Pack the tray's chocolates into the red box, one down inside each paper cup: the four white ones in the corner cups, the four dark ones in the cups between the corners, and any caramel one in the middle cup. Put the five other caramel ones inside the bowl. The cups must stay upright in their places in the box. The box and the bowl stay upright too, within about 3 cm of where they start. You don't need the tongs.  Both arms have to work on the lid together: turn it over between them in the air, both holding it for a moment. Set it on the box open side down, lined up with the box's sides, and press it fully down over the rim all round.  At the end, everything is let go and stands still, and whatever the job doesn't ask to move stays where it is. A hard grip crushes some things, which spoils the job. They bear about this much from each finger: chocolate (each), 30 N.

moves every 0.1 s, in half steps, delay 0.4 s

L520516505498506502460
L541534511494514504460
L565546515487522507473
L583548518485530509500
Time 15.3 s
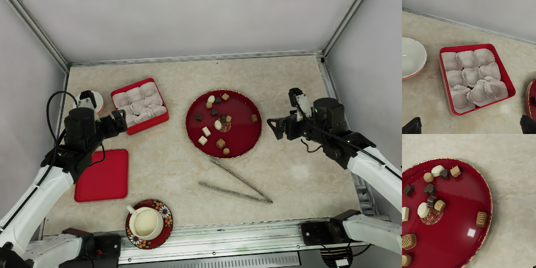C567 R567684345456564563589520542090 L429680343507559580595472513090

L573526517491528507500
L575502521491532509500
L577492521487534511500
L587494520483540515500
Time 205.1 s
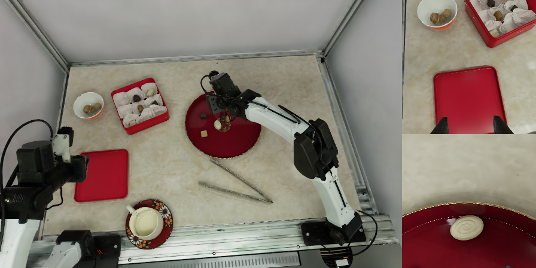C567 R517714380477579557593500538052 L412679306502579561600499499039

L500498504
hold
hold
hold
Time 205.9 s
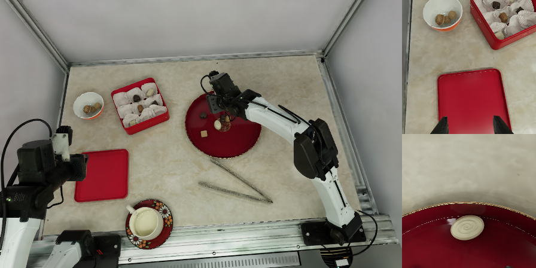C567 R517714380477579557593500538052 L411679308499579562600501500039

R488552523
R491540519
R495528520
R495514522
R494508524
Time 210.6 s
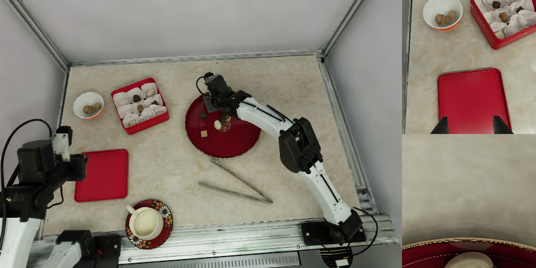C567 R513726387476579557592500538035 L411679308499579562600501500039

R503452490
R506416476500496500500
R508382464500494502500
R507362450504486504500
R498346444509480511500
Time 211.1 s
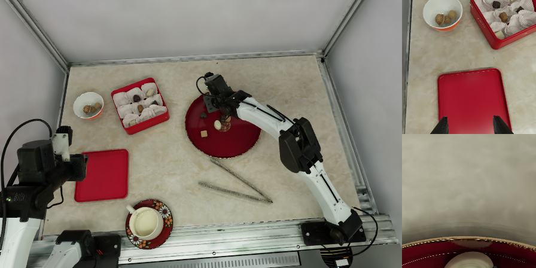C567 R513726387477579557592499538035 L411679308499579562600501500039

R488356437513472515500
R478378434513468517500
R477408432513462517500
R474426436513460519500
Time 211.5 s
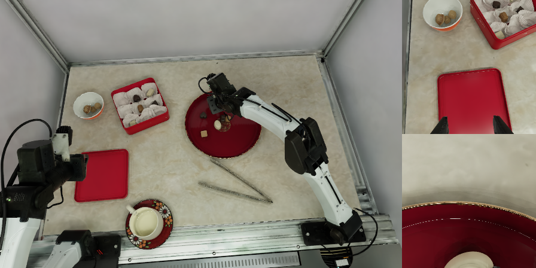C567 R519718380481584551591495541035 L411679308499579562600501500039

R474434436513458521500
R472432438514456523500
R470430436516454525500
R471432430518450527500
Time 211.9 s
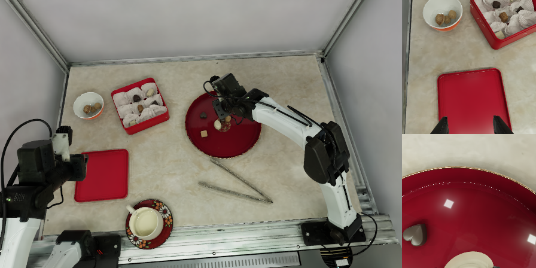C567 R521710368476585546585495553035 L411679308499579562600501500039

R471442428516452527500
R473452428516452527500
R472470434516460527500
R474486436516464525500
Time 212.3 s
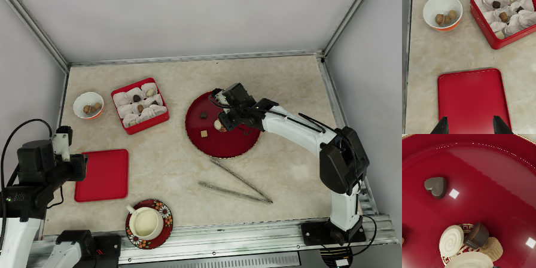C567 R525710356468586539574497567035 L411679308499579562600501500039

R469506460516474525500
R461510483516480525500
R456506505518486527500
R455492515516490527500
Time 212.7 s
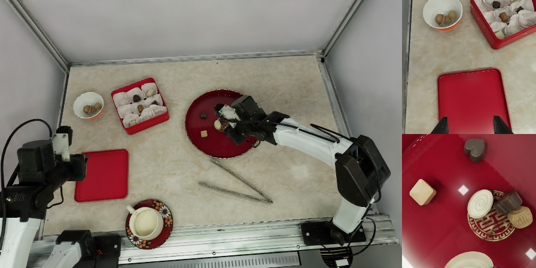C567 R528713343461586532561498579035 L411679308499579562600501500039

R457500513512492523500
R461508509511494521500
R465514508509494519500
R470514504507494517500
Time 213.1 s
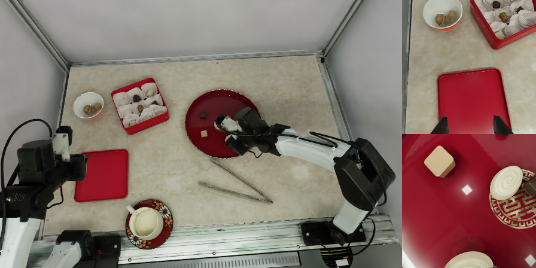C567 R528719339456584532556498583035 L411679308499579562600501500039

R468506506507494519500
R468500506509494519500
R468498506509494519500
R470494504507494517500
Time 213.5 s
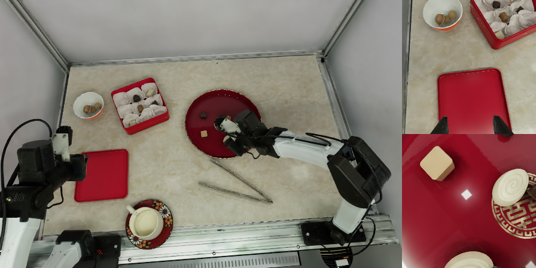C567 R527723340456584533556498583035 L411679308499579562600501500039

R470494504507494517500
R472498502505494516500
R472498502505494514500
R474498500505494514500
